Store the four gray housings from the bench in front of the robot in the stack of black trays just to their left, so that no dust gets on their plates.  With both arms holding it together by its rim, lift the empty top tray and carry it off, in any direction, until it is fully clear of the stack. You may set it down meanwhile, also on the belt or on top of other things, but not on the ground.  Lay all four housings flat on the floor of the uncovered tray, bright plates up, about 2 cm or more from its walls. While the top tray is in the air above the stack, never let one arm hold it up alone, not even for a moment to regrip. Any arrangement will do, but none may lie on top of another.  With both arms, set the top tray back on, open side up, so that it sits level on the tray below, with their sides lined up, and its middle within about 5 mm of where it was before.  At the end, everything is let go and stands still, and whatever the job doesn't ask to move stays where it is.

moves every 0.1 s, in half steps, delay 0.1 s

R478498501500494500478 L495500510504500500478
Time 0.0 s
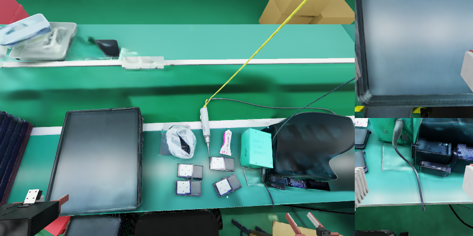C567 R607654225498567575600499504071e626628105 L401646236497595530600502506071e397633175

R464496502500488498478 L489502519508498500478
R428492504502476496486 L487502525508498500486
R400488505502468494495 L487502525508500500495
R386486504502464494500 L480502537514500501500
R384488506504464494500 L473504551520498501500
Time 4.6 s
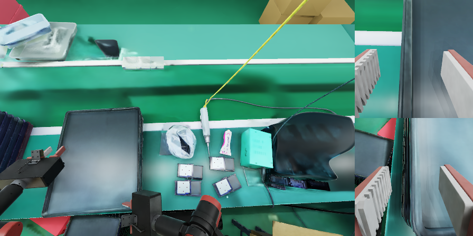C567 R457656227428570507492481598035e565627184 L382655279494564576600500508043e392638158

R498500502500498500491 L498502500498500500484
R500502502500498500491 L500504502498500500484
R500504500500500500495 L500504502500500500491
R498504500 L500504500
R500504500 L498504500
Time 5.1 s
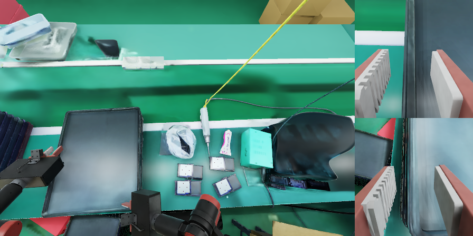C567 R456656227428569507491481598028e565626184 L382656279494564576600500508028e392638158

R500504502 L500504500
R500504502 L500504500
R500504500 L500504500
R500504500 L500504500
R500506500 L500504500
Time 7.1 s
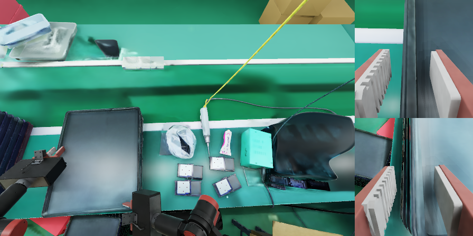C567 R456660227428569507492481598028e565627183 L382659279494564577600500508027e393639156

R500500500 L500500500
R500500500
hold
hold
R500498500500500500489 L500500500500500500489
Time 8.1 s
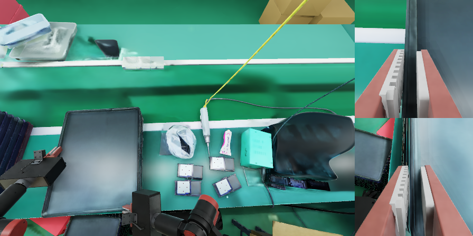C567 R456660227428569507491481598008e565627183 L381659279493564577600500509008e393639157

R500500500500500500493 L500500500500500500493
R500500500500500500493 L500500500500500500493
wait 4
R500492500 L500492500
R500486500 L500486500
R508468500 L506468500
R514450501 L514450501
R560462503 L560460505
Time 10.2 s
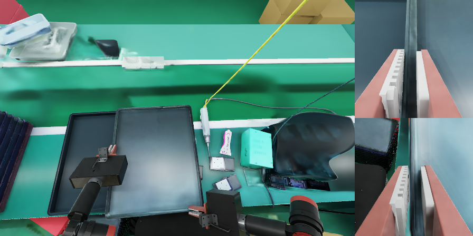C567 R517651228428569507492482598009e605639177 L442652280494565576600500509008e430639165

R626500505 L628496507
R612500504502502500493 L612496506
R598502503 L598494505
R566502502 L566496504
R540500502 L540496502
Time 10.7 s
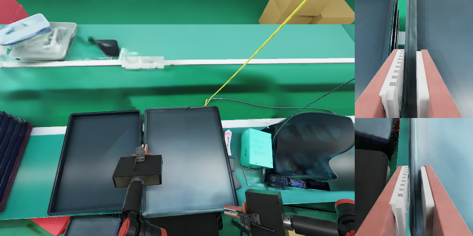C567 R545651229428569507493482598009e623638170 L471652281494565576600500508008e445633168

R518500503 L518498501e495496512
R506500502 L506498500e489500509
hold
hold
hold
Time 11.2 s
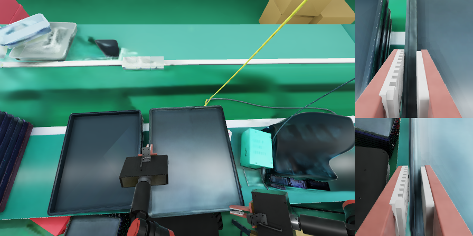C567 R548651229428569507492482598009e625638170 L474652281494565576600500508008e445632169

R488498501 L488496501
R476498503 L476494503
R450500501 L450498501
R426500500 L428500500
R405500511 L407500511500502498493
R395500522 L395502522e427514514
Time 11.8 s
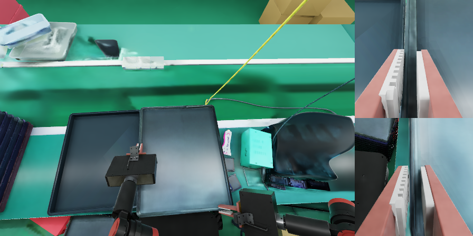C567 R536651229428569508493482598009e618638173 L462651282495565576600500507008e439634169

R396498542500502500493 L399500545
R403496559 L407498563
R412496575 L418496580
R420498582 L423498588500502500493
R421494584502502500493 L427496592
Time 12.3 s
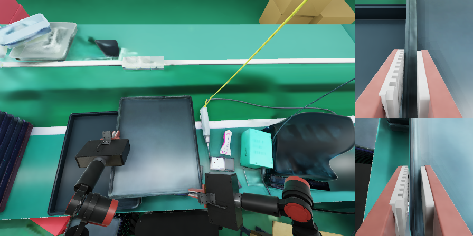C567 R511652244429570508494482598009e599634187 L438652297496565576600499506008e423633179

R421494586 L427494592
R421496584 L427492592502502500493
R421494584502502500493 L427494590
R428500578 L433498585500502500493
R432506572 L438504579
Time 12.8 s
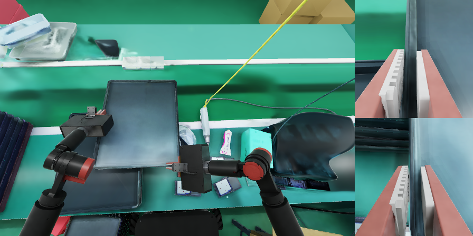C567 R491653266429570510496482598009e583621202 L419652321497565576600499505008e412621194

R460520542 L464518544502502500493
R487528513 L489524515
R498526502 L498528502
R500520500 L498522500
R500514500 L500512502
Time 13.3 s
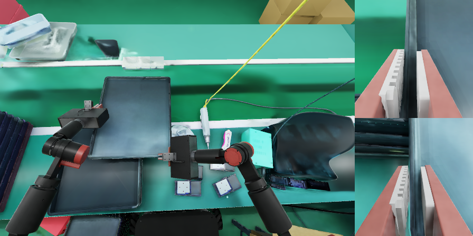C567 R485658273429570510496482598009e576612206 L413658329498564576600499504008e409614200

R500512500 L500510500
R500508500 L498508500
L500506500
hold
Re490500493
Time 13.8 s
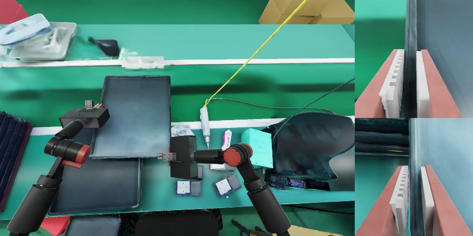C567 R484659274429569511496481598009e575613206 L413658329498564577600499503008e409614200

Re490500493
hold
hold
hold
hold
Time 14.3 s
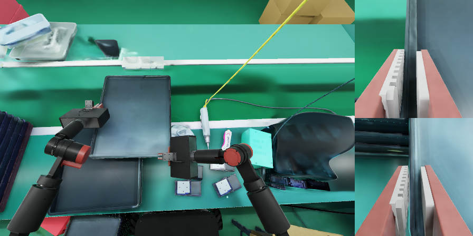C567 R484659274429569511496481598008e574613205 L413658329498564577600499503008e409614200

hold
hold
hold
R500502500500500500519 L500500500500500502519
R500500500500500500519 L498500500500500502519
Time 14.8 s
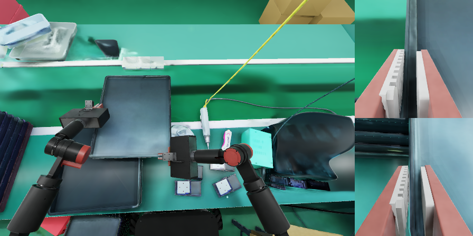C567 R484660274429569511496480598011e574613205 L413658329498564577600500503010e409614200

R500500500498502500513 L500500500500498498513
hold
hold
hold
hold
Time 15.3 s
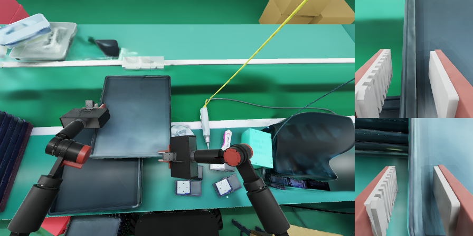C567 R484660274429570511496480598026e574613205 L413659329498564577600500503025e409614200

R500480500 L500476500
R500458500 L500456500
R524460499498502496540 L509454488498504502540
R550470499495504490540 L517456477496508504540
R586500501493506484535 L545468446494522508535
R610526498491506477523 L572484420487534511523
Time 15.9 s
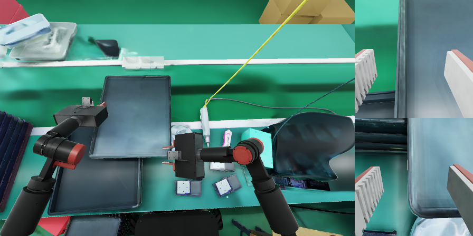C567 R492652274432573511497483599054e578613207 L417648325501565576600502497053e408615200

R620540498489506475511 L585498404483540513511
R620548498489506477500 L589498403485542513500
R620554498489508477500e536518494 L593502403485542513500
R618558498489508477500e532516492 L593506405483542515500
R612560496489508477500 L593506407483542515500
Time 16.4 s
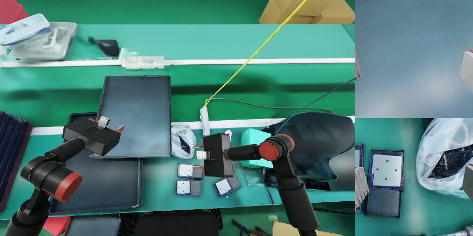C567 R523664273450587506501493600070e589617207 L440647300518576562591512460070e406621194

R612562498491506477500 L593506407485544515500
R592560499493504482500 L595510407485544515500
R572556498493504486500 L595512409483544515500
R538548498496504492500 L597512409483546515500
R510542501 L597514411483546515500
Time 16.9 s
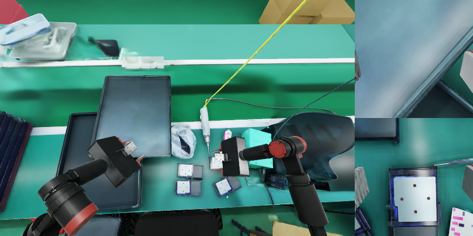C567 R546679273465594502505500600070e597619206 L464651275527588540565515425070e410621195

R502524500 L597520411483544515500
R500506498 L597522413485544515500
L597530417485546517500
L598536421483546517500
L596552433483544515500
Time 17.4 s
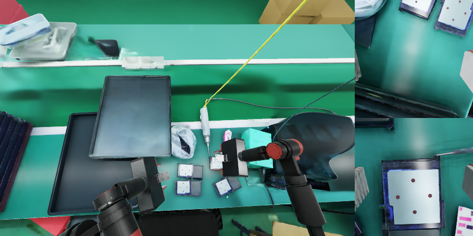C567 R547684273466594502506500600070e597620206 L490658252524596515526509404070e424616199

L591568443485542513500
L559586475490528507500
L534598504494516504500e553496485
L511580511498506504500e537506482
L508554502
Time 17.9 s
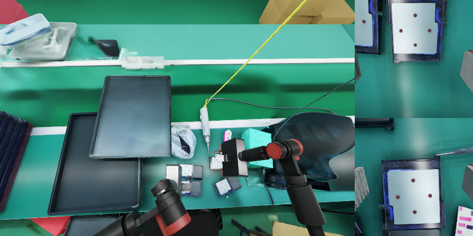C567 R547684273466594502506500600070e597620205 L505679245517599500499500400070e440612198

L502528500
Re490502497 L500508500
Re490502497
hold
hold
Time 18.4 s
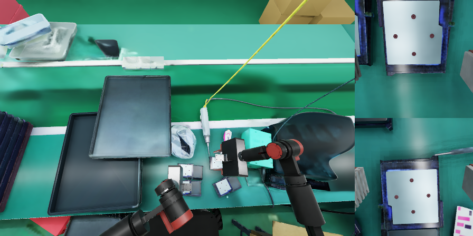C567 R547684273466594502506500600070e596620205 L506684245517599500498500400070e442613197

hold
hold
hold
hold
R508514492500498500500 L502514494500498500500
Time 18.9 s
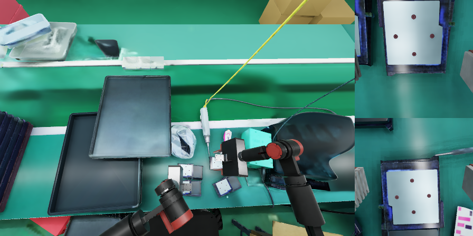C567 R547684273466594502506500600070e596620205 L506684245517599500498500400070e442613197

R517528485 L505528486
R513538489 L503528488
R504540496 L500524496
R500530500 L500514500e509510488
R500520500 Le509508488
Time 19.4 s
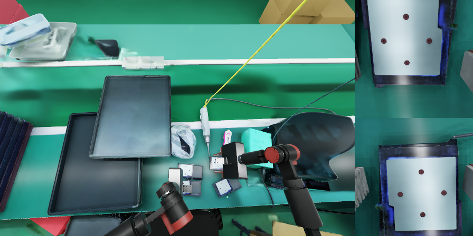C567 R549691271466594502505500600070e597622203 L506689244517599500499500400070e442614195

R500510500500498500460
R500502500500498502460
R500500500500500500460
R500500500500500500460
R500500500500500500460
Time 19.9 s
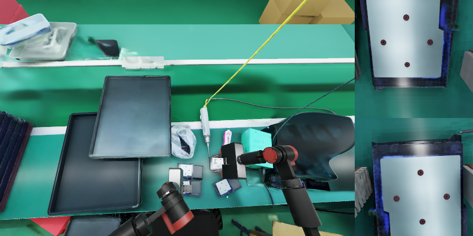C567 R549693271466594502505500600065e597622203 L507689244517599500499500400070e443615194

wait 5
L500502498
L500504498
L498504500
L500504500
L500504500
L500504500
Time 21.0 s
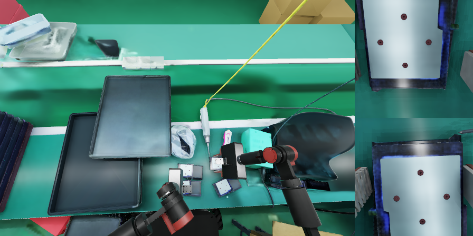C567 R549693271466594502505500600065e597622203 L506690243517599500499500400070e443615194

hold
L500504500
L500506500
L500504500
L500504500
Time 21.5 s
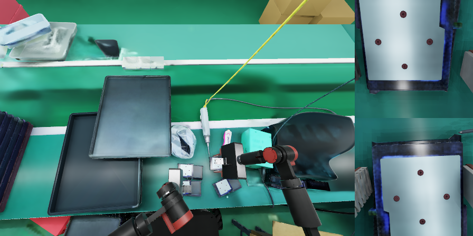C567 R549693271466594502505500600065e597622203 L506691243517599500499500400070e443615194

L500504500
L500504500
L502504500
L502504500
L500500500
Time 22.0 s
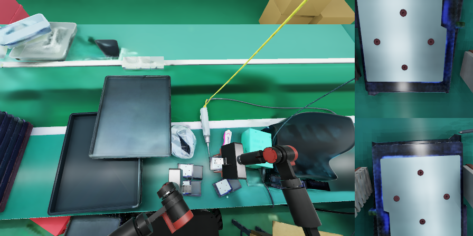C567 R549693271466594502505500600065e597622203 L506692244516599500500500400070e444615194

L500500500
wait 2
L500498500
L500496500
L500498500500498500460
L500498500500498500460
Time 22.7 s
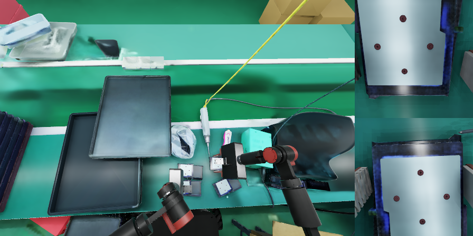C567 R549693271466594502505500600065e597622203 L507692243517598500499500400065e444615194

L500500500500500500460
L500500500500500500460
L500500500500500500460
L500500500500500500460
hold
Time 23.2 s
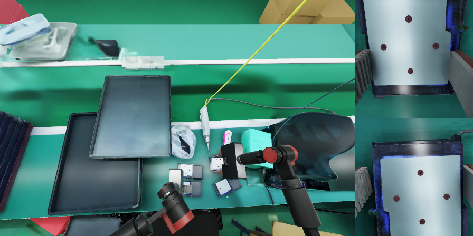C567 R549693271466594502505500600065e597622203 L507691243517598500499500400051e443616193

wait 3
R506500496500494500490 L500478498
R515498491500488500490 L500456494
R509486490500490500490 L487424485500494500490
R504476494 L473398479500488500490
R500466496 L441400489500476502490
R498460498 L416408502500464502490
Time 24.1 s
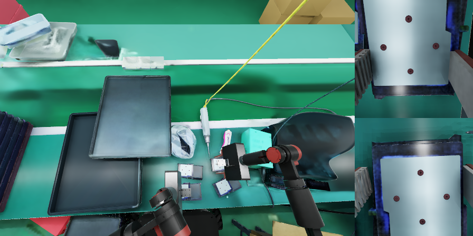C567 R550690269466594500498500600065e598623202 L503673240517598501507500400051e439618193

R473466485500498500490 L397422519500456500490
R446472469 L390432528500454500490
R416480453 L384444534500452500490e466506502
R399492441 L384450538500450500490e468502504
R389500436500496500490 L384456542500450500490
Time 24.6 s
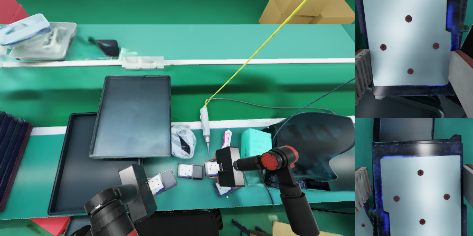C567 R538682262466594500498500600065e593624200 L475655246515599507547499412051e429620194

R389504438 L383458548502450500490
R391508436 L381464552502450502490
R391512436 L381468552500450502490
R405518445500496502490 L381474554500450500490
R418520454 L381478558500450500490
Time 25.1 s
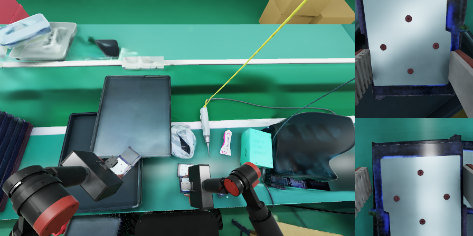C567 R510684245466594499496500600065e578627192 L444646259510599513582500442051e419617198

R451528471 L381484562500450500490
R477532487 L382488564502450500490
R494530496 L384500568502450500490
R498522498 L388508570502452500490
R500510500500500500514 L398532573500458502490
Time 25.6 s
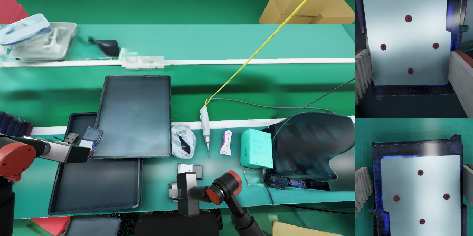C567 R501691240465594498495500600065e573627188 L413644275503599516599500485051e408608204

R500502500500500500507 L410552575500464500490
R500500500500500500505 L443572559500478500490
L472582545502490500490
L491570524
L498552506
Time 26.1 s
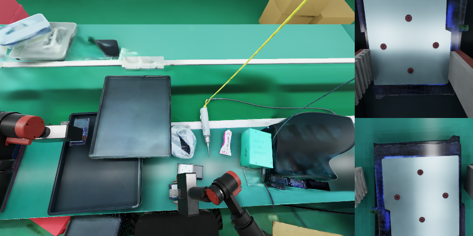C567 R501692240466594498495500600072e573627188 L396661290499599517600500508051e403600209

L500534500
L500526498
L500512500500500500520
L502504500500500500520
L500500500500500500517
